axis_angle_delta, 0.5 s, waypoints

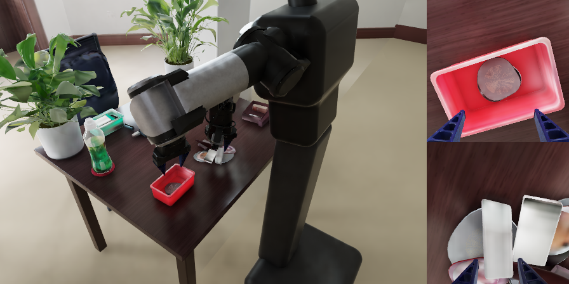R 242 42 42, 0 0 -100, 91 42 0, 37. L 267 292 111, 17 -5 -98, -26 -96 0, 66. Camera -315 841 843, 47 -63 -62, -81 -59 0

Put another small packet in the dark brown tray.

right position: 0.0 0.0 -1.7; rotation: -0.62 -0.74 -0.24 0.3; gripper: 3.8
left position: 0.0 0.0 0.0; rotation: -0.32 -0.91 -0.28 0.1; gripper: 6.6
